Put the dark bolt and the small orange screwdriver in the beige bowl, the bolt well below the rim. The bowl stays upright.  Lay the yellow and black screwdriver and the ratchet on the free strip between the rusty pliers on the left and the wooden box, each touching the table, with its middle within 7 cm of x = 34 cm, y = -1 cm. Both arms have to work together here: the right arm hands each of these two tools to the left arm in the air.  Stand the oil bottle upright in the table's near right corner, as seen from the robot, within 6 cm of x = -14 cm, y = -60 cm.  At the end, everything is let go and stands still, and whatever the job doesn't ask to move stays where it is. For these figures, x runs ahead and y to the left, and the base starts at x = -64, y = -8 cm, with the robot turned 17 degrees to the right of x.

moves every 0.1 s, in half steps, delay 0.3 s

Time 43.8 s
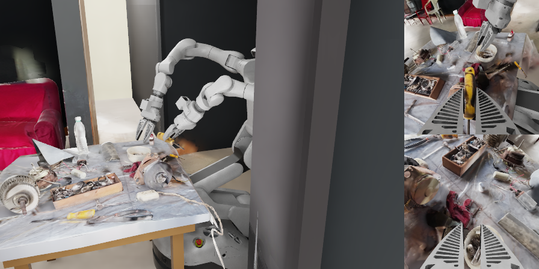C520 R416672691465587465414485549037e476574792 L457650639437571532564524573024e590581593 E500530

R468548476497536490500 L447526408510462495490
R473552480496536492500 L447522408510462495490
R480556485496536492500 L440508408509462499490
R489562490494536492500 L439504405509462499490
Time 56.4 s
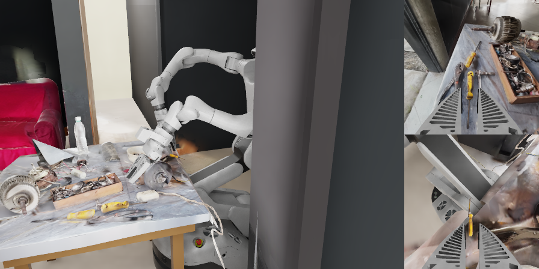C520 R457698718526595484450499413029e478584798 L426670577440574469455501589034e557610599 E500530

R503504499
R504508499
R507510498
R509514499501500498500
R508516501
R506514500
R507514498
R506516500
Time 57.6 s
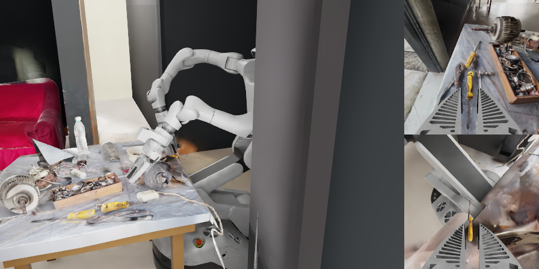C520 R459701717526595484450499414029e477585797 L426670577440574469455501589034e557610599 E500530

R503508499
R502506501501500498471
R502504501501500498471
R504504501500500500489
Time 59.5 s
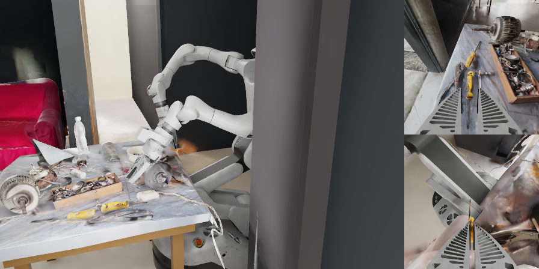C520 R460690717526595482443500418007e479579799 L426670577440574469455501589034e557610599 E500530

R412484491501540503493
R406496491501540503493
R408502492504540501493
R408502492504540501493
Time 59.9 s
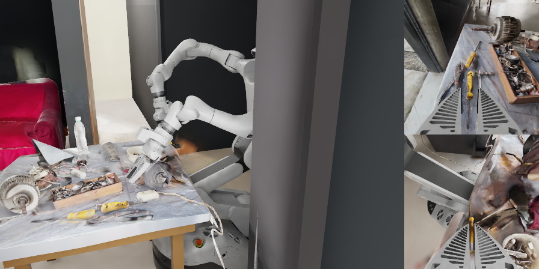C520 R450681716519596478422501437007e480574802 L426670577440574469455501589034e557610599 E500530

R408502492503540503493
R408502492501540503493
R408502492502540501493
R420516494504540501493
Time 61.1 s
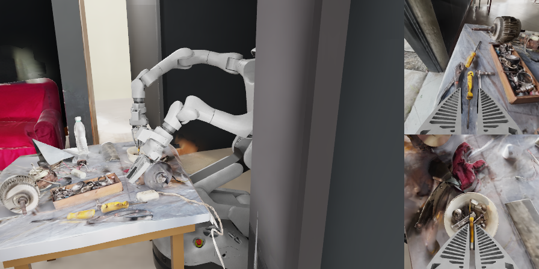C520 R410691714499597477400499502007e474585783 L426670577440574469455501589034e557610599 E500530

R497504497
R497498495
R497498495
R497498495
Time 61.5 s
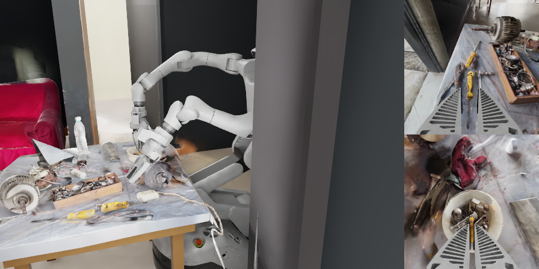C520 R411695714500597477400500502007e474589783 L426670577440574469455501589034e557610599 E500530

R497498495
R497498495
hold
hold
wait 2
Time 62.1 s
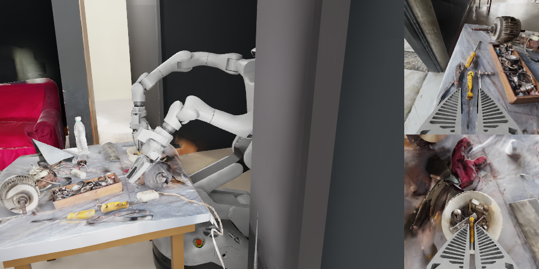C520 R411695713500597476400500502007e474589783 L426670577440574469455501589034e557610599 E500530

R500500500500500500518
R500500500500500500518
R500500500500500500516
hold
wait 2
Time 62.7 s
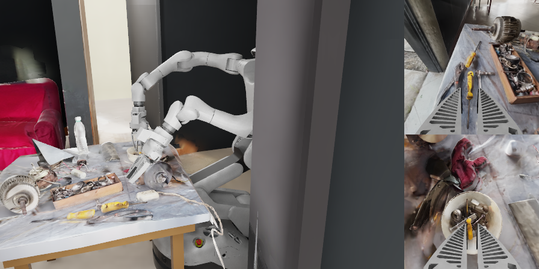C520 R411695713499597476400500502023e474589783 L426670577440574469455501589034e557610599 E500530

hold
R500474500
R500448500
R499422504
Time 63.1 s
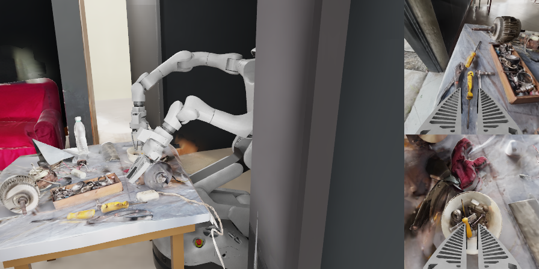C520 R411695713499597476400500502023e474587783 L426670577440574469455501589034e557610599 E500530

R499410508
R498406518
R497408527
R495418526
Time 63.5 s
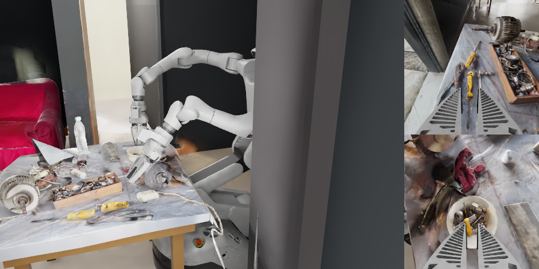C520 R411682713500597475400500501023e474582784 L426670577440574469455501589034e557610599 E500530

R497428522
R499460516
R499486510
R501500509
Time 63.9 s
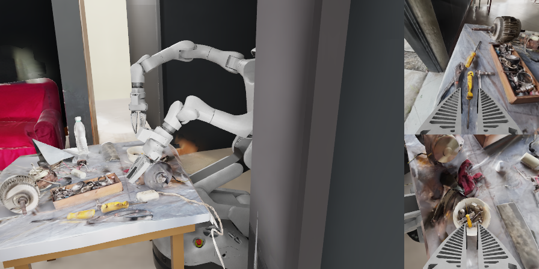C520 R411667716500597476400500501023e475574787 L426670577440574469455501589034e557610599 E500530

R502502507
R501500504
hold
hold
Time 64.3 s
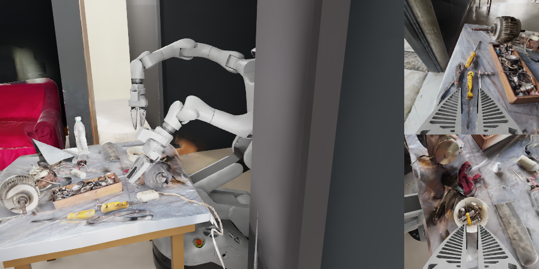C520 R411664717499597476400500502023e475572788 L426670577440574469455501589034e557610599 E500530

hold
hold
hold
hold
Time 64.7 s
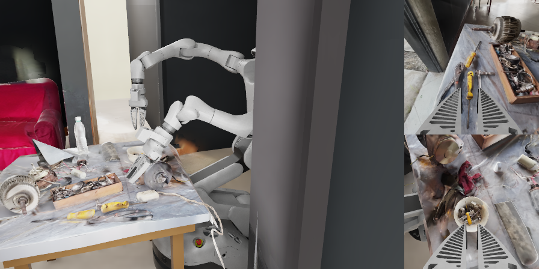C520 R411664717499597476400500502023e475572788 L426670577440574469455501589034e557610599 E500530

hold
hold
hold
hold
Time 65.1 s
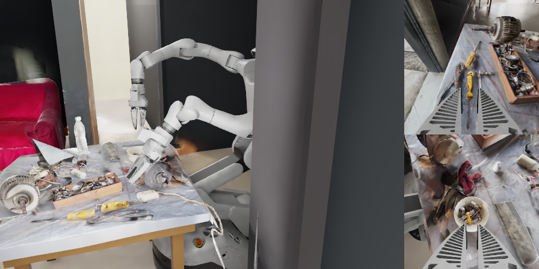C520 R411664717499597476400500502023e475572788 L426670577440574469455501589034e557610599 E500530

hold
hold
hold
hold
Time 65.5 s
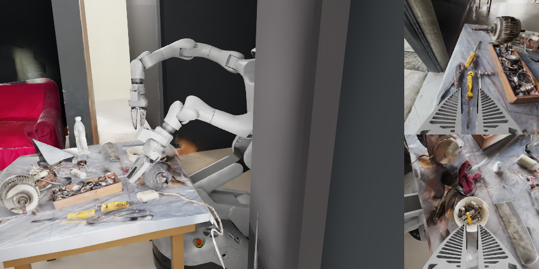C520 R411664717499597476400500502023e475572788 L426670577440574469455501589034e557610599 E500530

done
